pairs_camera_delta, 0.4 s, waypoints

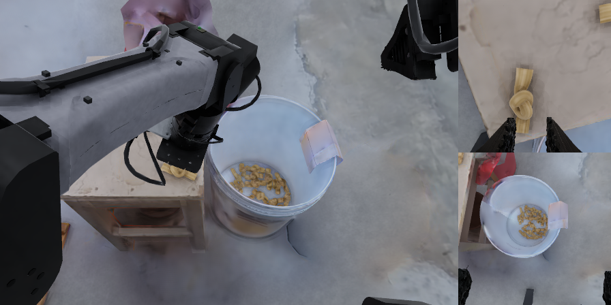R 216 -105 348, -15 -2 99, 98 -11 15, 94. L -85 5 553, -30 38 88, 26 -85 45, 24. Camera 553, 7 -47 -88

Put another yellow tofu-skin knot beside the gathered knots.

R: position x=+0 y=+0 z=+0 | L: position x=-3 y=+5 z=-3 rotation rx=-1.5 ry=-0.7 rz=+0.2
